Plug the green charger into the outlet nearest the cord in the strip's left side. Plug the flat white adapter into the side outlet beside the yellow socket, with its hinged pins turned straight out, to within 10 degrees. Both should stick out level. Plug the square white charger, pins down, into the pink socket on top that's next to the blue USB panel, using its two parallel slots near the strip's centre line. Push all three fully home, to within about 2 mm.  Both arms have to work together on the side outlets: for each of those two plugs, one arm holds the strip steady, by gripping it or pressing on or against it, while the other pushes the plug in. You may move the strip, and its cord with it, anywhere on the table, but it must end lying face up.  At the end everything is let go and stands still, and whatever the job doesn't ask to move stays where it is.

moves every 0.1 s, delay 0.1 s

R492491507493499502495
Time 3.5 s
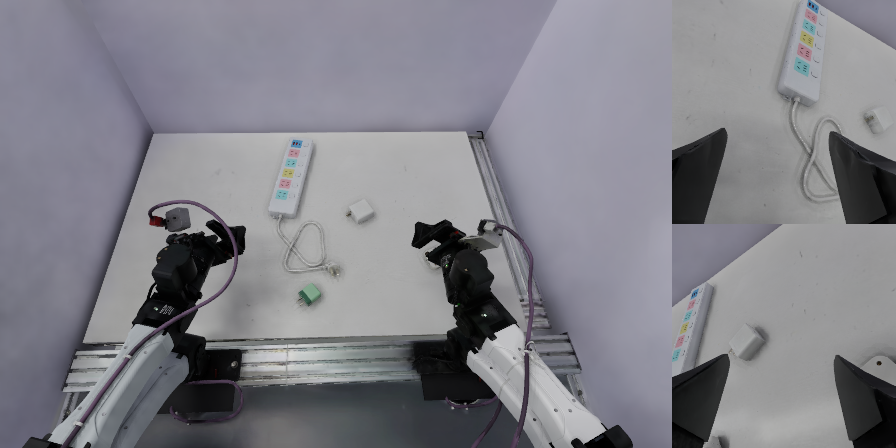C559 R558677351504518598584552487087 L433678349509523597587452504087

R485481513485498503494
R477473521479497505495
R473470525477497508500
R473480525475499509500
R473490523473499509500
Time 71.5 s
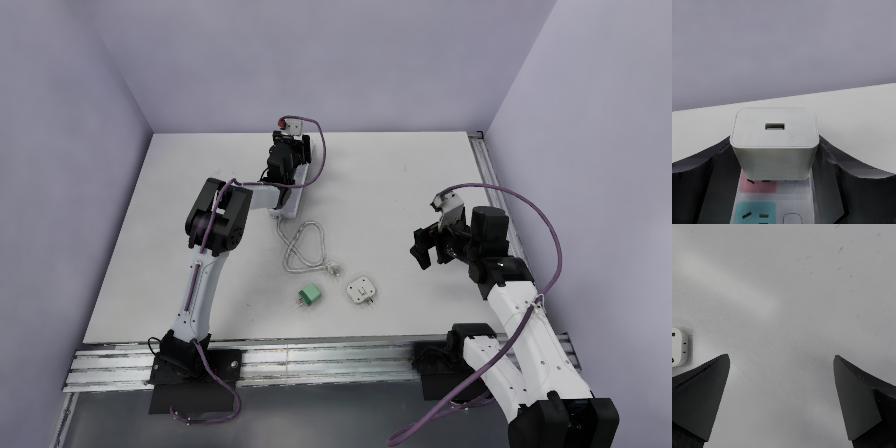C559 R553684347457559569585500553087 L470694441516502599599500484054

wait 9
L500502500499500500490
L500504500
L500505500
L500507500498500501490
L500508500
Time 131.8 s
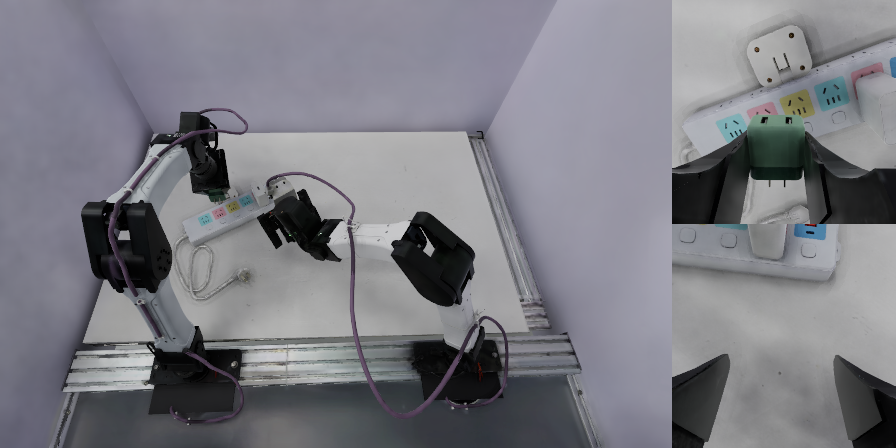C559 R457702365452551571580493559087 L410690390489590542596499526041

R435503477509508514500 L437516524499477501490
R433502482509508514500 L446526525499478501490
R431501488509508514500 L453533527500479501490
R437499500508508512500 L467533522501483501490
R446498507507508510500 L476529518503487502490
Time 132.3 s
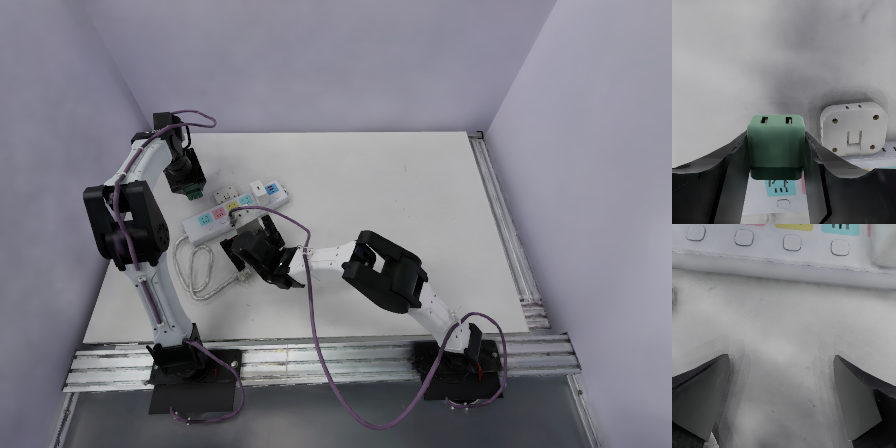C559 R432711357448542574581496558087 L392706396481592534589501546041

R461497514506507508500 L486519511505491502490
R473499516504506506500 L492513506506493502490
R484501516503506504500 L497508498505495502490
R490502516502505502500 L500502493504495502490
R496501513502505501500 L499494496504496502490
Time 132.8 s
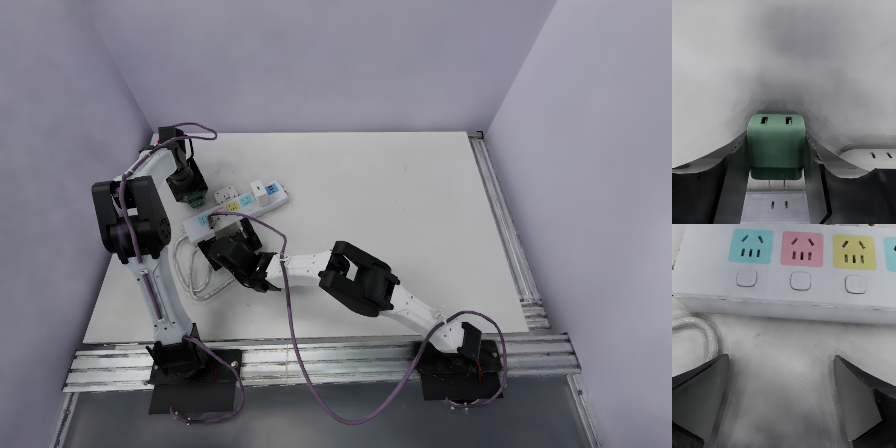C559 R421712360447537576582499557087 L391713397480591536587500549041

R501500511501505500500 L499494496502496502490
R503500508501505499500 L497494496500496502490
R503500506501504499500 L497494496500496502490
R502500505501504500500 L496494496500496502490
R503500505501504500500 L496494495500496502490
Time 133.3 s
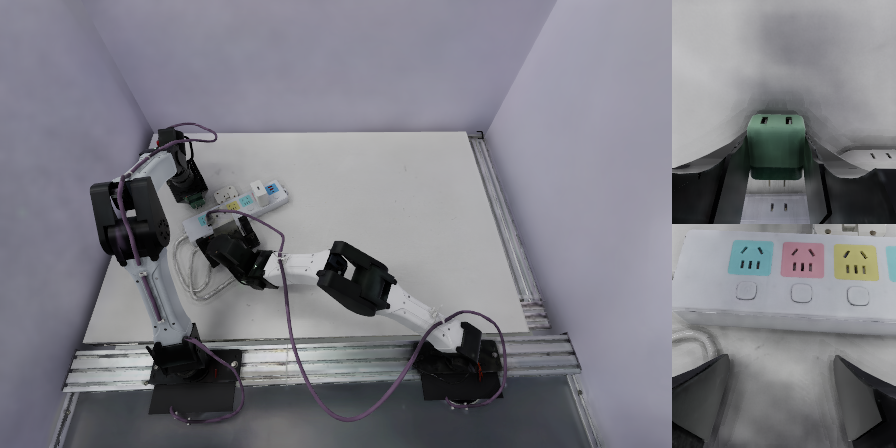C559 R421712362447537577582500557087 L391713397479591537587499550041

R503500505501504500500 L496494495500496502490
R503500505501504500500 L496495495500496502490
R503500505501504500500 L496494495500496502490
R503500505501504500500 L497495495500496502490
R503500505501504500500 L497494495500496502490
R503500504501504500500 L497494495500496502490
R502500503501503499500 L496494495500496502490
R502500502 L497494495500497501490
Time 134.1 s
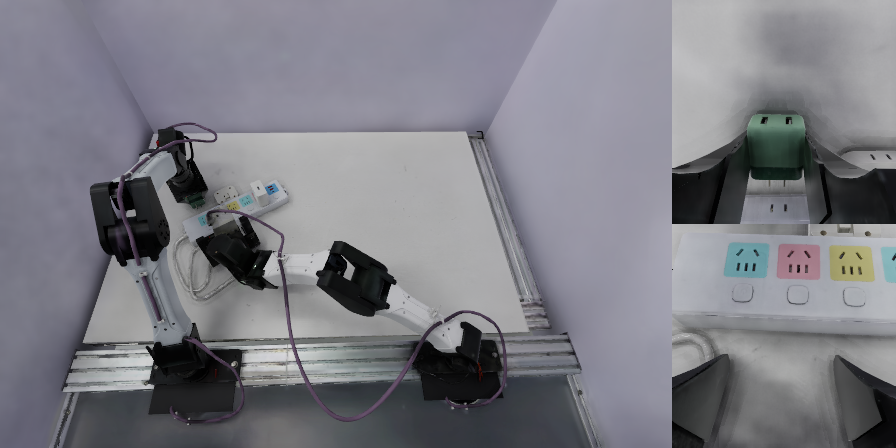C559 R421712362449536578583499555087 L391713397479590537586499551041

R501500502 L497494495500497501490
L497494495500497502490
L498494495500497502490
L498494495500497501490
L497494495500497501490
L497494495499497501490
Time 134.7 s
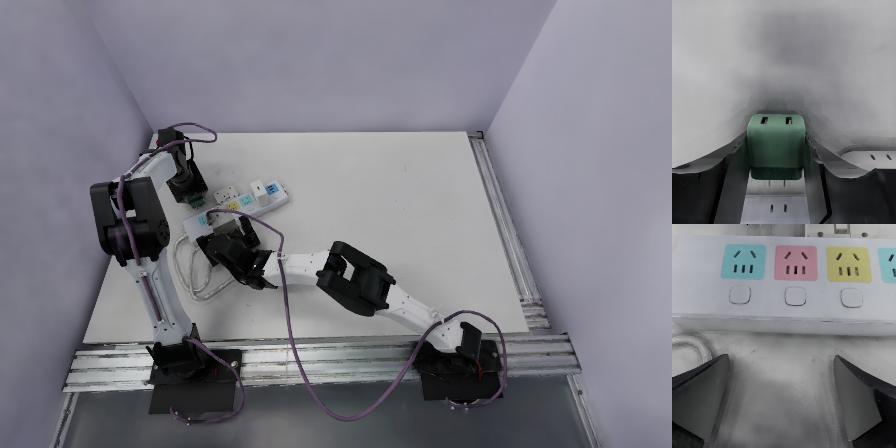C559 R421712363450536579584499554087 L391713397479590537586499551041

L498494495499497501490
L498494495500497501490
L498494495500497501490
L497494495499497501490
R498500503 L500496493
R496499506 L503498491500498501490
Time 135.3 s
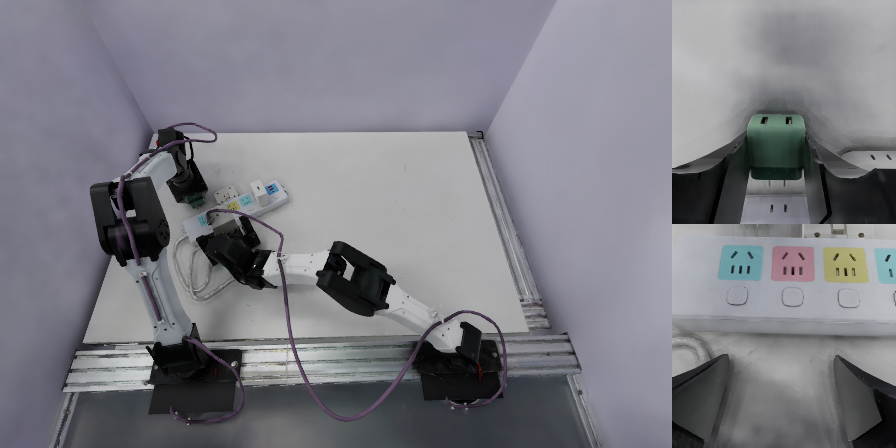C559 R421712363451536579584498554087 L391713397479590537586499551041

R494499510500501500500 L506499489500499500490
R494498511 L507501486
R495498512 L507501486
R495497511 L507500487497500499490
R497497508 L507501487496500499490
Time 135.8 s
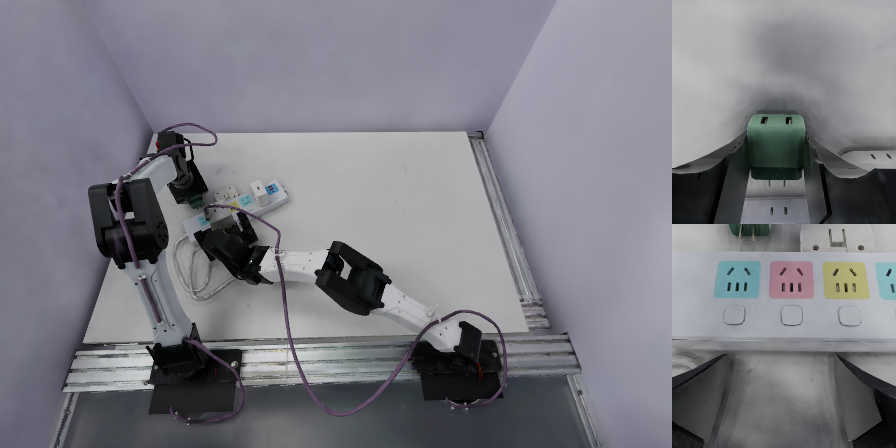C559 R419712367452536580585498552087 L391713397478588541586498551041

R497497504 L507501486495500499490
R498497500 L507500487495500499490
R498497500 L507500486495500499490
R498497500 L507501487495500499490
R498497500 L507501486495500499490
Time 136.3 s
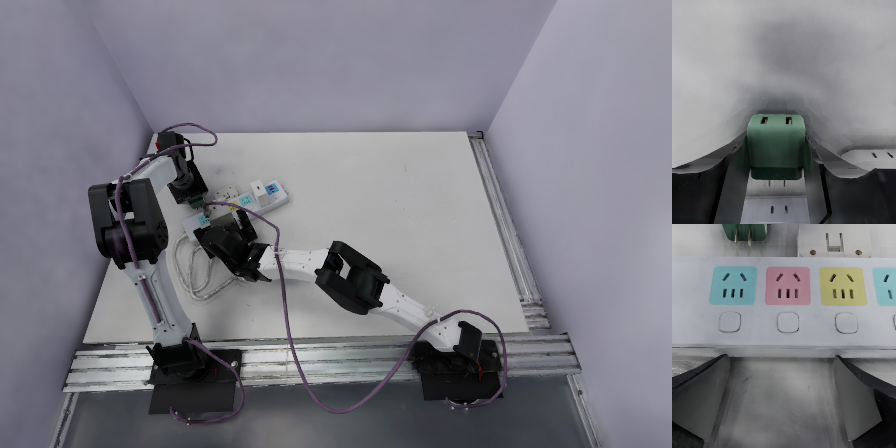C559 R419712368452536580586498552087 L391713397478588541586498550041

R498497500 L507501486495500499490
R498497500 L507500487495500499490
R498497500 L507501486495499499490
R498497500 L507500487495499499490
R498498500 L507500487495500499490
R498498500 L507500486495500499490
R498498500 L507501486495500499490
R498498500 L507500487495500499490
R498498500 L507501487495500499490
R498498500 L507500486495500499490
R498498500 L507501487495500499490
R499498500 L507501486495500499490
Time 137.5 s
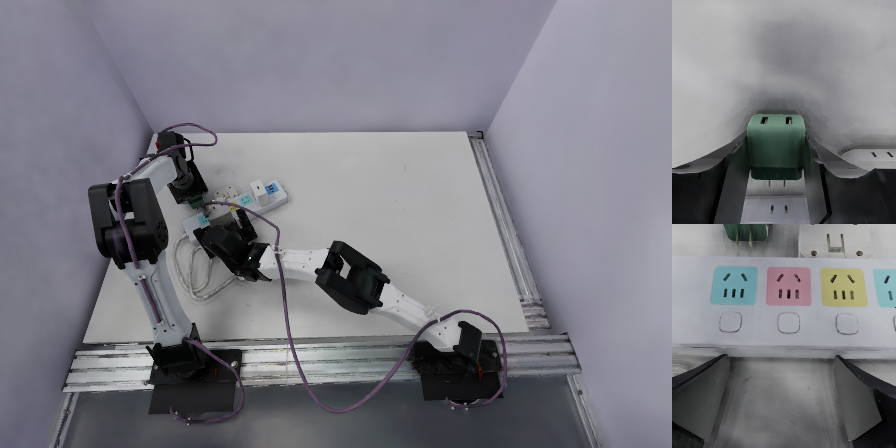C559 R419712368452536580585498552087 L391713397478588541586498550041

R499498500 L507501486495500499490
R499498499 L507500487495500499490
R499498500 L507501486495499499490
R499498500 L507500486495499499490
R499498499 L507500486495500499490
R499498499 L507501486495500499490
R499498500 L507500486495500499490
R499498499 L507501485495498499490
R499498499 L508501484495496500490
R499498500 L508501484494496500490
R499498499 L508501484494496500490
R499498499 L508501484494497499490
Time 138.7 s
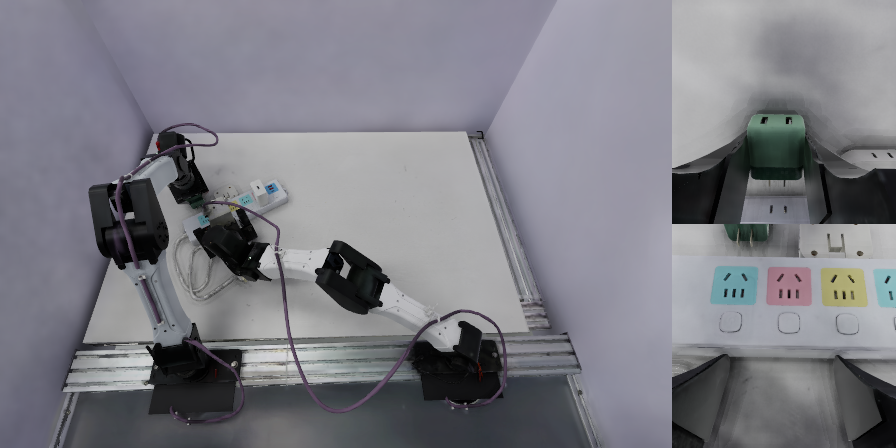C559 R419712368452536580585498553087 L391713397476588541586499552041

R499498500 L508501484495497498490
R499498500 L508501484495498498490
R499498499 L508501484495498498490
R499498499 L508501484494498498490
R499498500 L508501485494498498490
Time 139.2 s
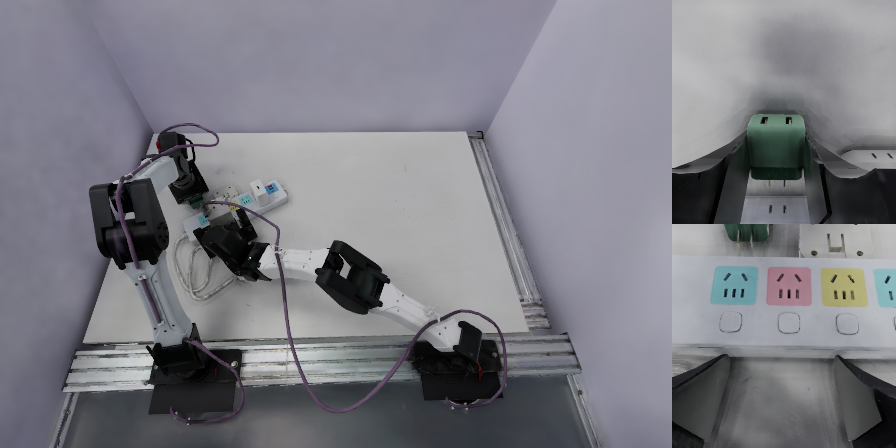C559 R419712368452536580585498553087 L391713397476588541585499552041

R499498499 L508501485494498498490
R499498499 L508501485494498498490
R499498499 L508501484494498498490
R499498499 L508501484494498498490
R499498499 L508501485495498498490
R499498499 L508501485495499498490
R499498500 L508501485495499498490
R499498499 L508501485494499498490
R499498500 L507501486495499498490
R499498500 L507501486495499498490
R499498500 L507501486495499498490
R499498500 L507501486495499498490
R499498500 L507501486495499498490
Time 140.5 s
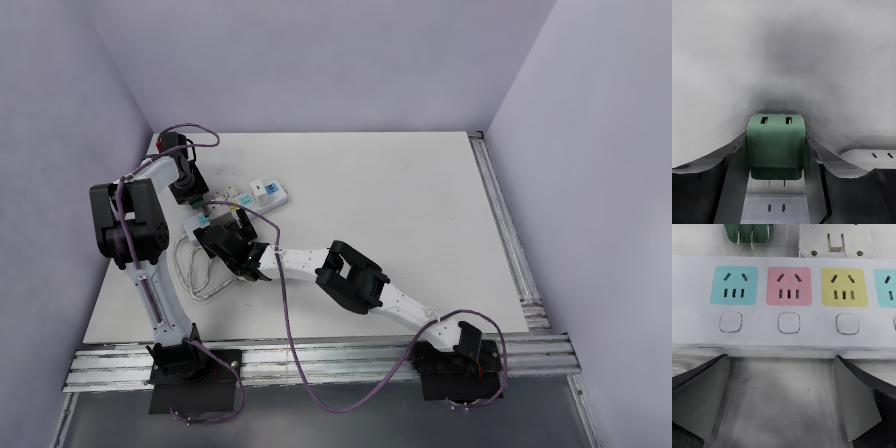C559 R419712368452536580585498553087 L392713396475588540585499553041

R499498499 L506501487495499498490
R499498499 L505501488496499498490
R499498500 L504500490496500499490
L503500491497500499490
R499498499 L502500492497500499490
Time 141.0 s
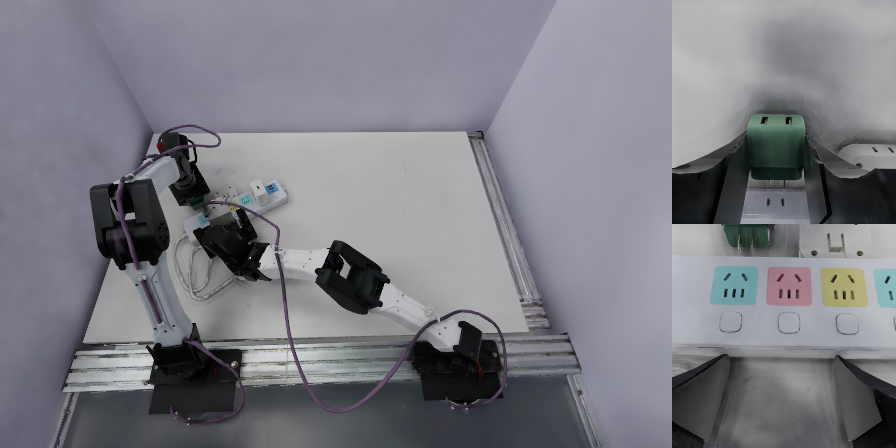C559 R419712368452536580585498553087 L392713395476589539584500554041

R499498500 L502500493497500499490
R499498500 L502500493497500499490
R499498500 L503499492499500500490
R499498500 L503499491
R499498500 L503499492
R499498500 L502499495
L501499496
R499498500 L501499496
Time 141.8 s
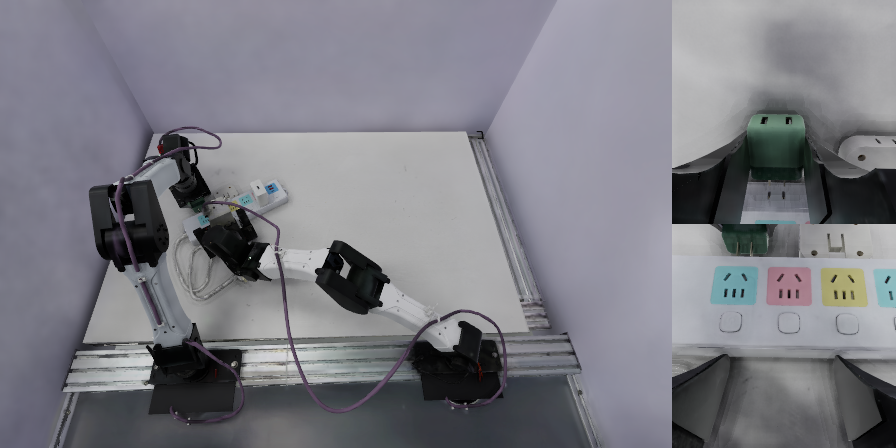C559 R419712368451537579585498553087 L393713394476589538584500554041

L501499496
L501499496
L501499496
R499498500 L501499496
L500499497
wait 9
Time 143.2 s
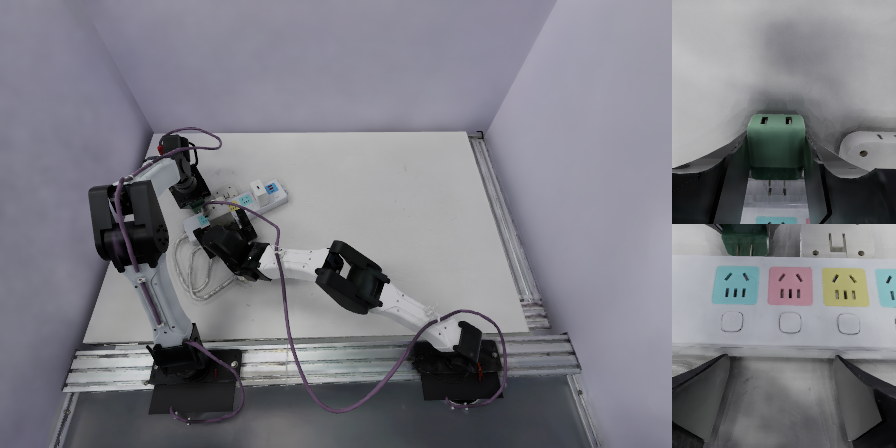C559 R419712368451537579585498553087 L394713392476590537585500553041

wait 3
L501500499
L502500497
L503500495
L504500494
L505500495
L506500494
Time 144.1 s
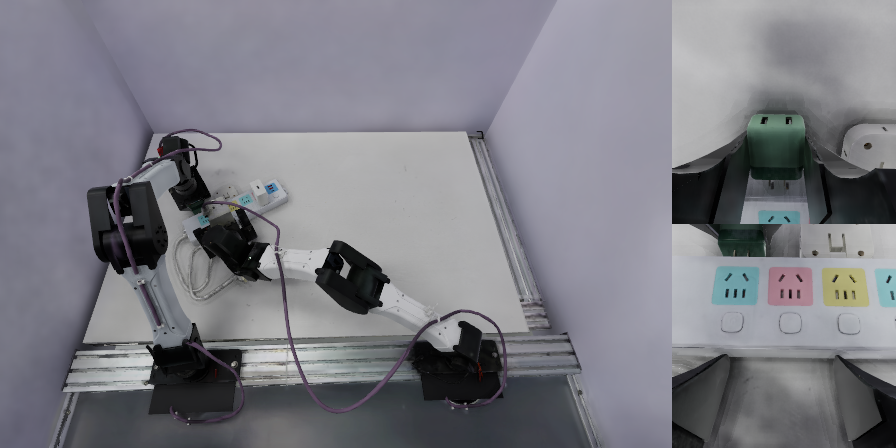C559 R419712368451537579585498553087 L394713391476590538584500554041

L505500495
L505499496
L505500496
L506500496
L505500496
L505500496
L505500496
L505500496
L505500496
L505500496
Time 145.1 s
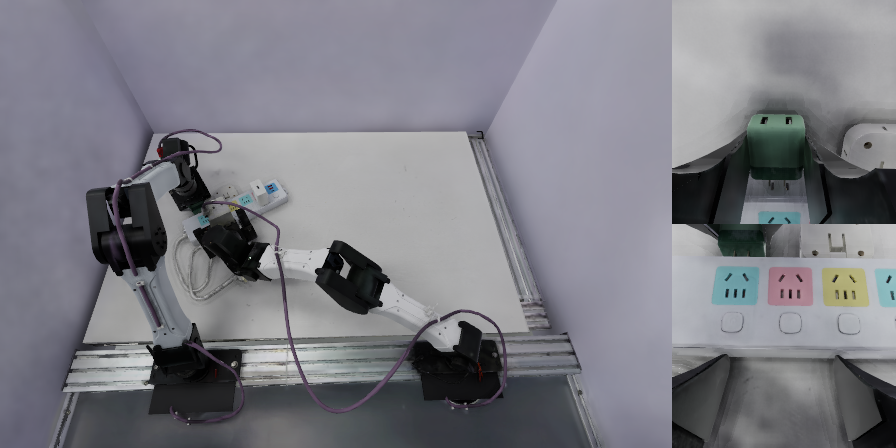C559 R419712368451537579585498553087 L394713391475589539584500554041

L505500496
L504500496
L504500496
L504500496
L504499496
L504499496
L504498497
L505497497499500500490
L505497497
L505496498
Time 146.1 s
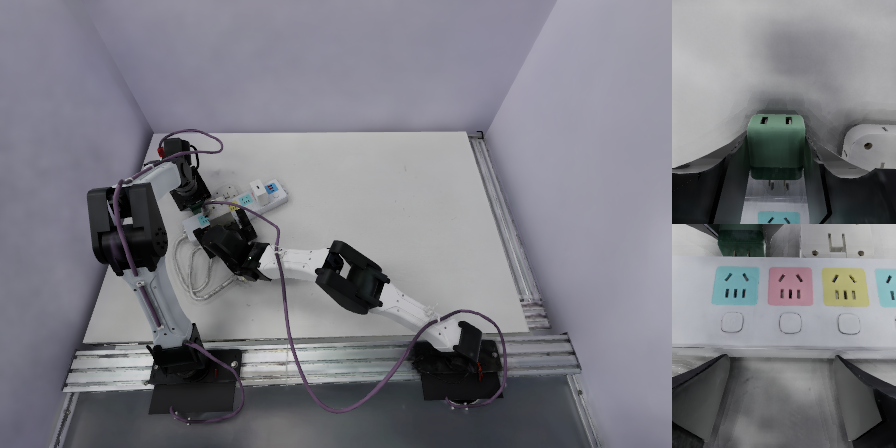C559 R419712368451537579585498553087 L394713391473588539584501554041

L505496498
L505497498
L505497498
L505497498
L505496498
L505497498
L505497498
L505497498
L505496498
L505496498500500499490
L505495498
L505494498500500500490
L505495498
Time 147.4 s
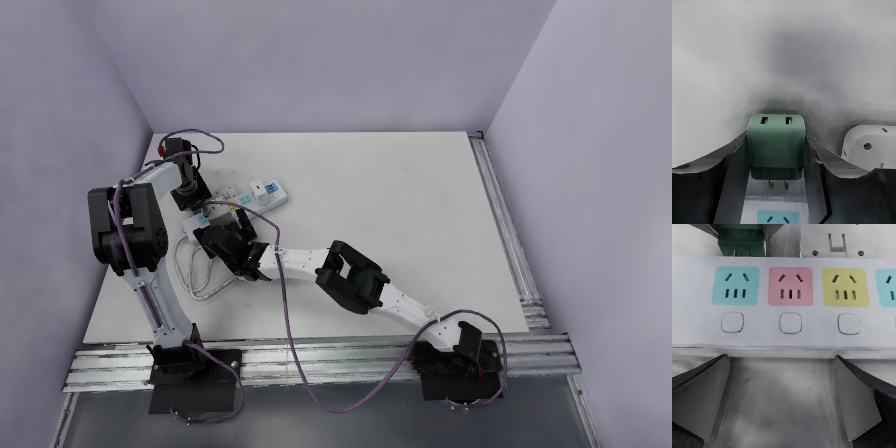C559 R419712368451537579585498553087 L394712391472588539584502555041

L505497498
L504498498
R502502500 L498495505
R502502500 L498495506503500500490
R502502500 L498495506503500500490
R502502500 L498495506503500500490
R502502500 L498495506503500500490
R502502500 L498495506503500500490
R501502500 L498495506503500500490
R502502500 L498495506
R501502500 L498495506
R502502500 L498496505
R501502500 L498496505
R502502500 L498496504
R502502500 L498496504
R501502500 L498496504
R501502500 L498496504
R501502500 L498496504
R502502500 L498496504
R502502500 L498496504
R502502500 L498496504
R502502500 L498496504
R502502500 L498496504
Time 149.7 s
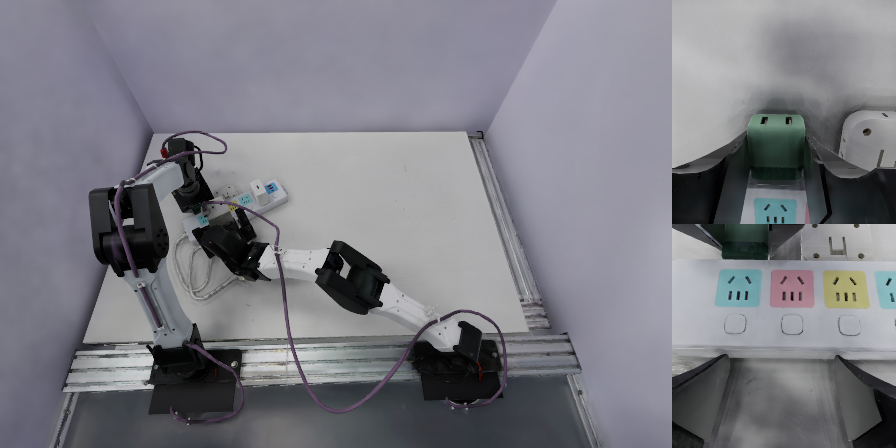C559 R418711368451536579585498553087 L396713389473589537584503554041

R501502500 L499496504
R502502500 L499497504
R502502500 L499497503
R502502500499501499500 L502501496498500499490
R502502500 L505506489495501497490
R502502500 L505506489495501497490
R502502500 L504506491496501497490
R502502500 L504505491496501497490
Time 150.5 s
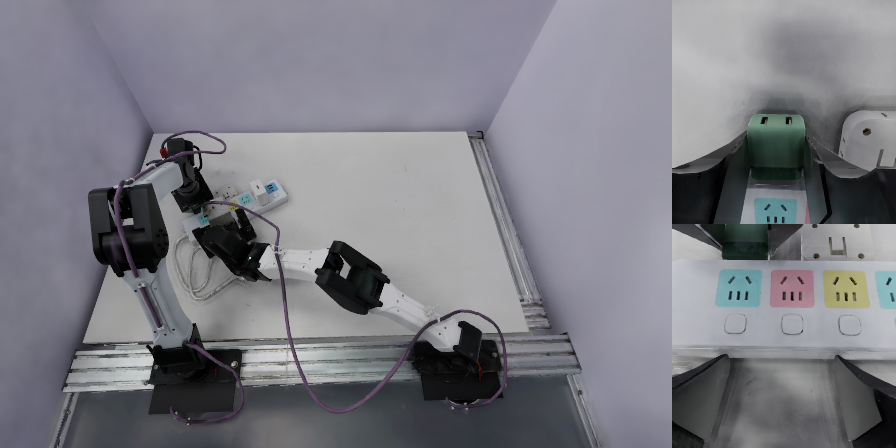C559 R418711368451535580585499553087 L396713389474589537584502554041

R502502500 L504505491496501498490
R502501500 L504505491496501498490
L504505491496501498490
R502501500 L504505491495501498490
L504505491495501498490
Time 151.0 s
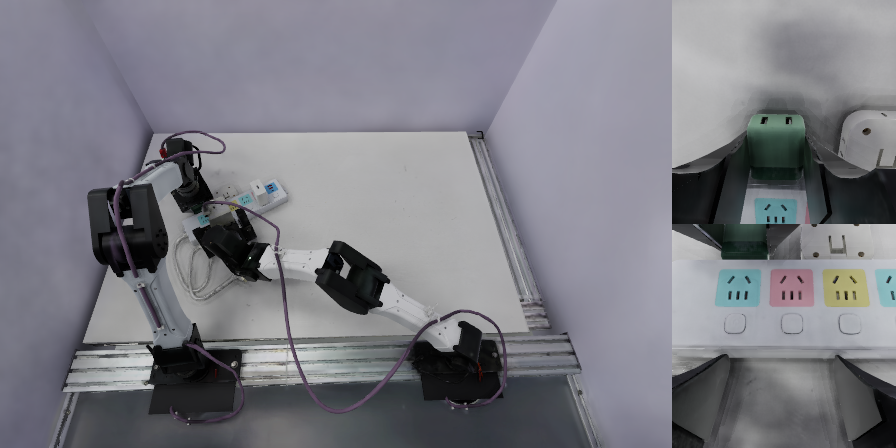C559 R418712368451536580585500552087 L396713389475589537584501554041

R502501500 L504505491496501498490
L504505491496501499490
L504505491495501499490
L504505491495501499490
R502497504501501500500 L509508482492501497490
R502493508502502502500 L513512473489502496490
R503487513503504504500 L516515464485502495490
R503481519504505506500 L520518456482503494490
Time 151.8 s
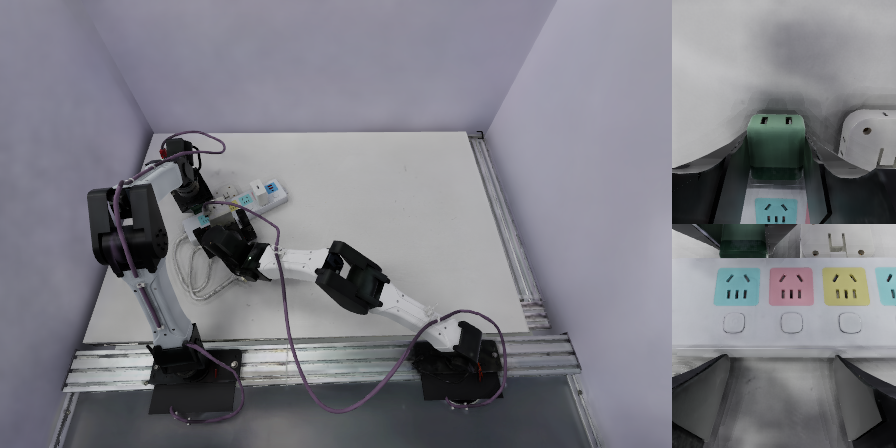C559 R418712368451536580585499552087 L396713388476590536584501554041

R505476524505507509500 L521520451479503493490
R506470530506508511500 L525523443475504492490
R506470530506508511500 L524523443475504492490
R506470529506508511500 L524523443475503492490
R506470529506508511500 L524523444475503492490
R506470529506508511500 L524523443475503492490
R504479521504506507500 L519519456480503494490
R502485514503504505500 L515516466485502496490
R502487513503503504500 L514515468486502496490
R502491509502502503500 L511512474489501497490
R501494506502502502500 L508509480491501498490
R501497503501501501500 L506508485493501499490
R501498502501500500500 L505506488495500499490
R501498502 L504505491496500500490
R500499501 L503504493497500500490
L502502495498500501490
L501501498499500501490
R500500501 L500500500500499501490
L499499502501499502490
hold
R500500500
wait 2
L500500500500500501527
L500500500500500501527
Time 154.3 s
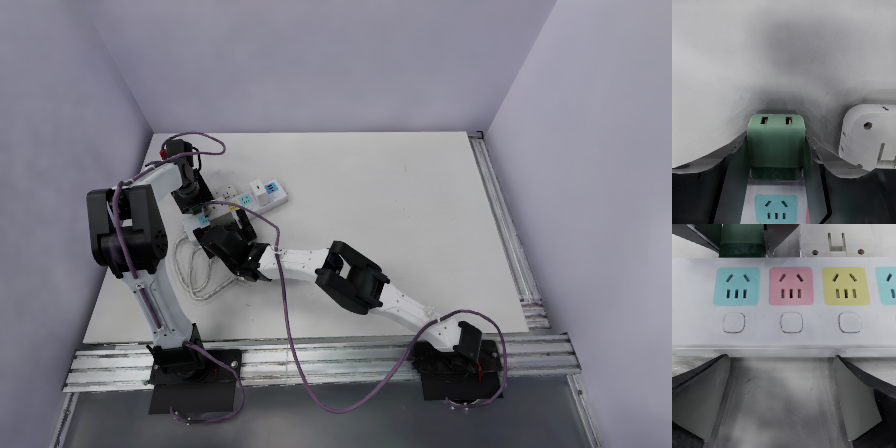C559 R419712368452536580585499552087 L397713388476590537584501554053

L500500500500500501526
L498500502
R499502499 L496502504
R499502498 L496503504
R500503498 L496503505
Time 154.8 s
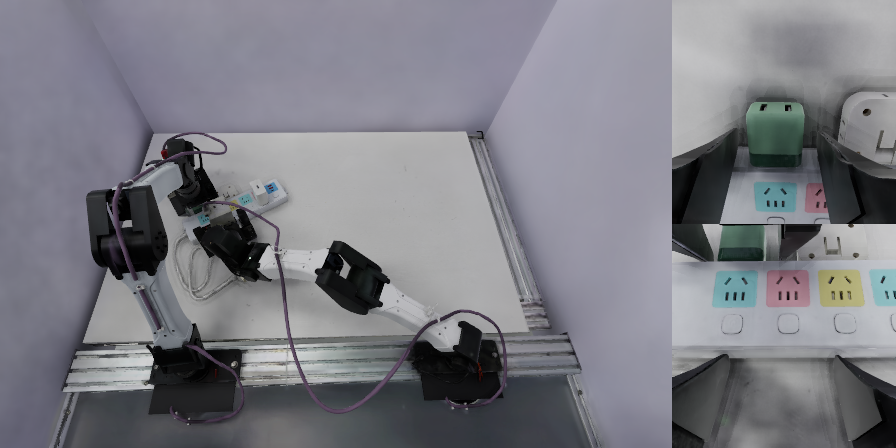C559 R419711369452535581586499551087 L398712387476590536585501553067

R500503498 L496503505
R500503498 L496503505
R500504498 L496503505
R500504498 L496503505
R505497490 L496503505
R510491481 L496503505
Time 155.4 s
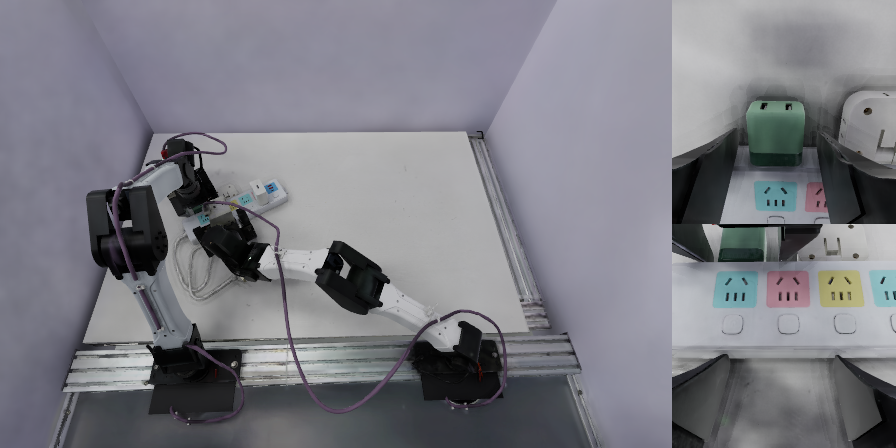C559 R420712368453534581586499551087 L398712387476590536585501553067

R520478474 L496492506
R525462468498498499500 L496481506
R529451467 L496470504
R528444465500497503500 L497460503
R517458472500497504500 L499455500
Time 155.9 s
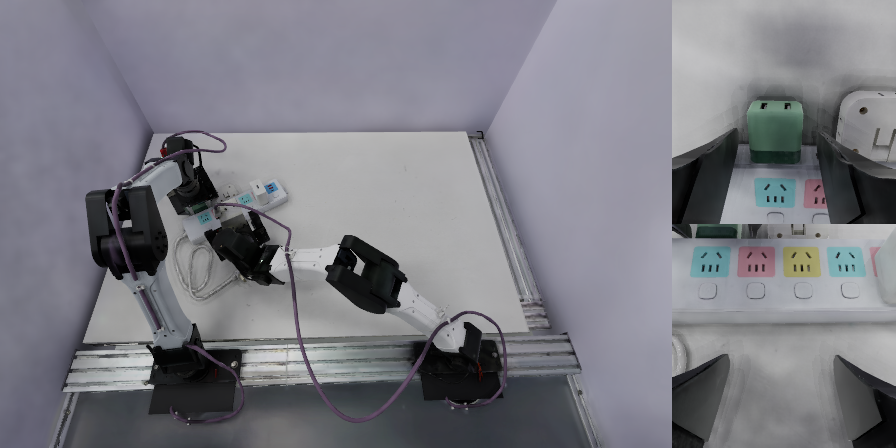C559 R433700361455536582587496550087 L397706388476590537585501553067

R506476481499497503500 L501455496
R498495487498497501500 L502462493
R499510488497497498500 L502468491
R499512488497497497500 L502475491
R499511488497497498500 L501478492
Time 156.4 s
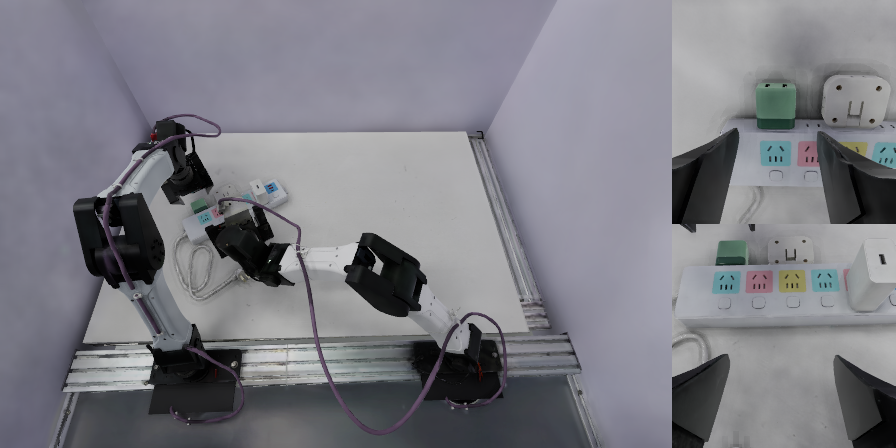C559 R434694360454533582587499550087 L398695386476589538585500553067

R498510489497497498500 L500483495
R498510489497497498500 L499487498
R498510489497497498500 L499490500
R498510489497497498500 L498492501
R498510489497497498500 L498492502
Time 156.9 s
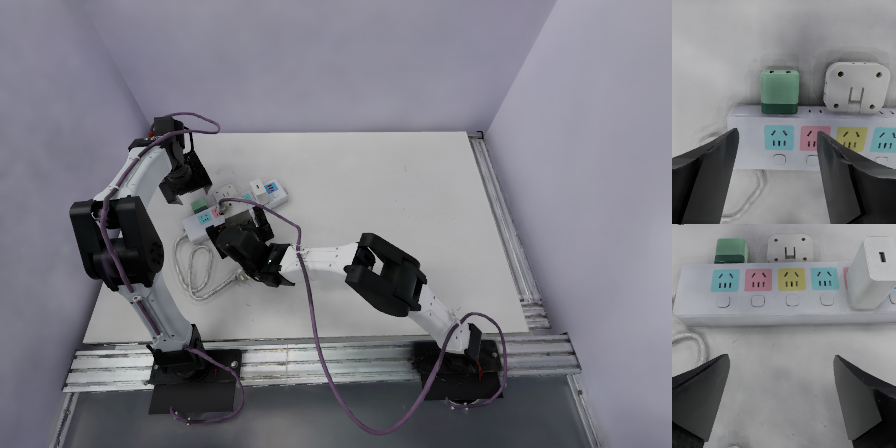C559 R434694360454533582587499550087 L399692385476590536585501553067

R498509489497497498500 L499494502
R498510489497497498500 L499494502
R498509489497497498500 L499494502
R498509489497497498500 L499494503
R498509489497497498500 L498494503
R498509489497497498500 L498494503
R498509489497497498500 L498494503
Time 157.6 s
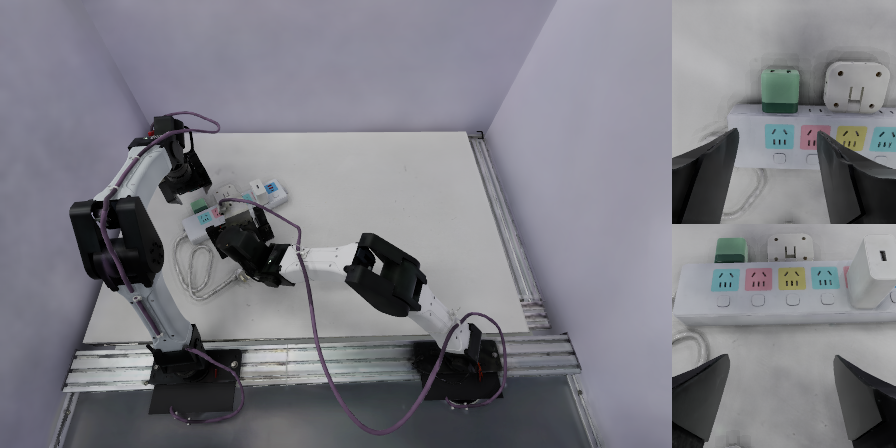C559 R434694360454533582587499549087 L399692385476590536585501553067

R498508490498497498500 L498494503
R499506493498498498500 L498495502
R499504497 L499495502
R500502499 L499497501
L499497501
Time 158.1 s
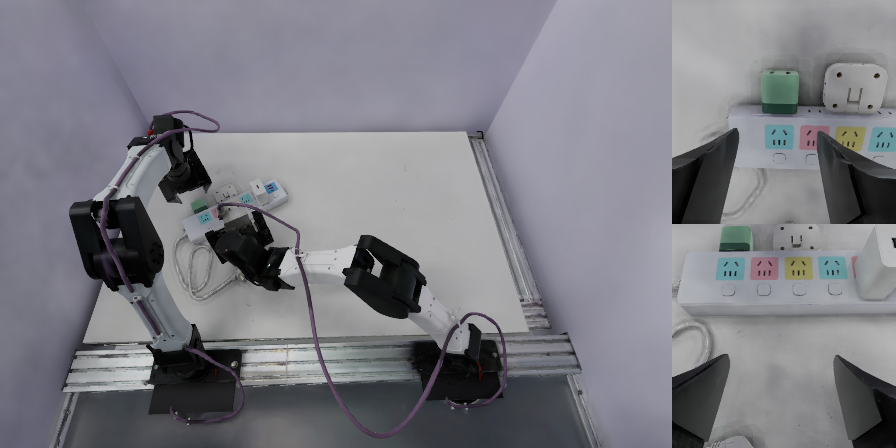C559 R434696357453535581586499551087 L399692385476590536584501554067

L499497501
L499497501
L499497501
L499497501
L499497501
L500498501
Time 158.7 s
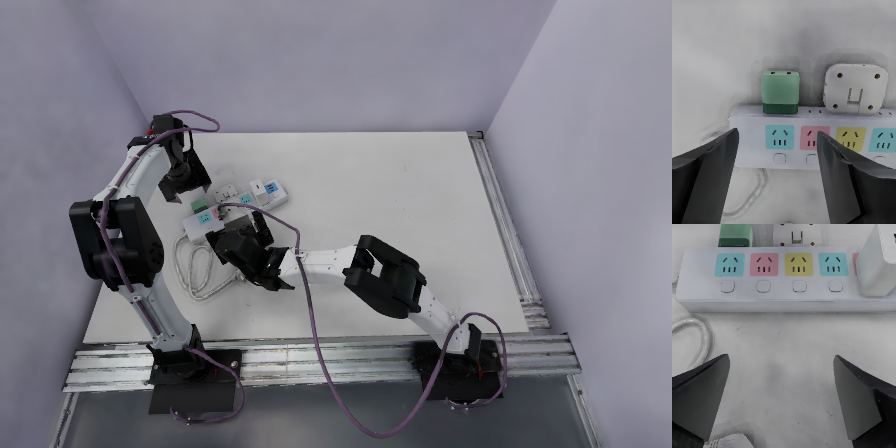C559 R434697357453536580586498551087 L399691385475590537584501554067

R499498501
R499498502
R499497502
R499497502
R499497501
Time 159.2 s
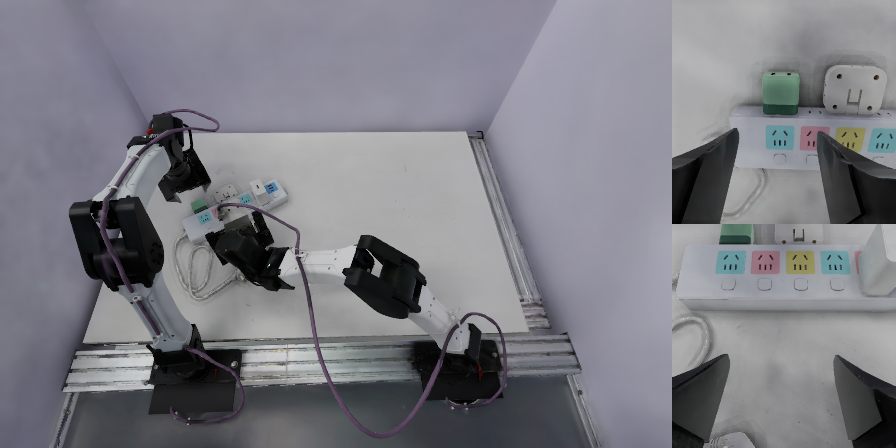C559 R434697357452536580586498552087 L398691385475590537584501554067

R499497501
R499497501
R499497501
R499497501
R499497501
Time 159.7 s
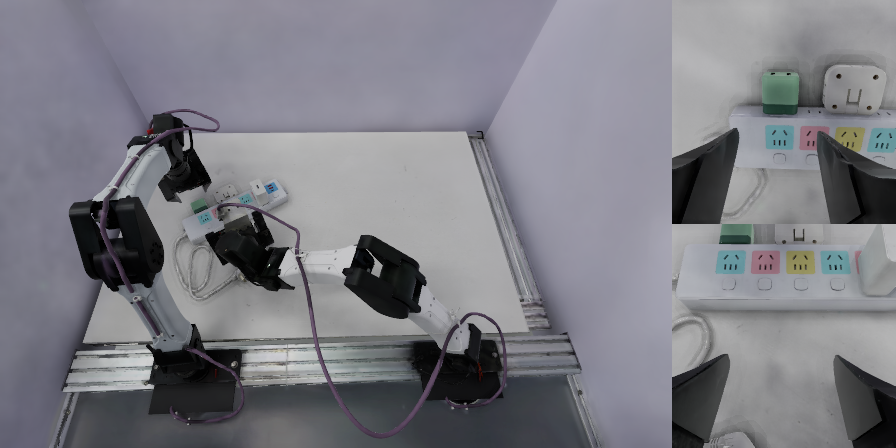C559 R434697357452536580586498552087 L399691385475590537584501554067

R499497501
R499497501
R499497501
R499498501
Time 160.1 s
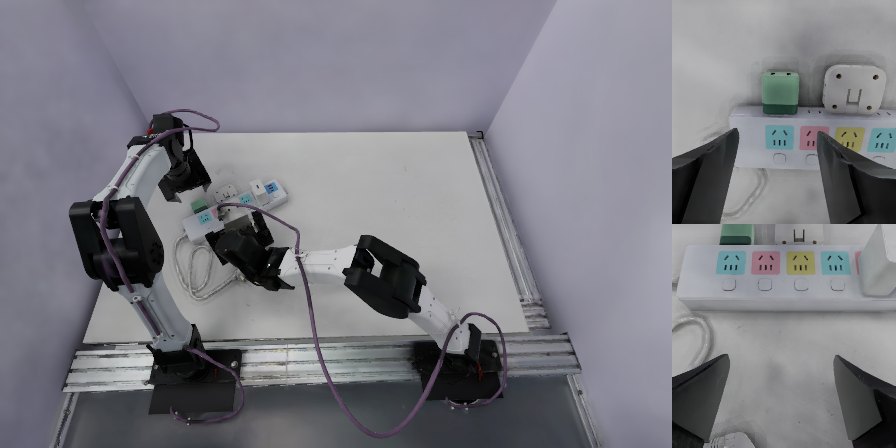C559 R434697357452536580586498552087 L399691385475590537584501554067

done
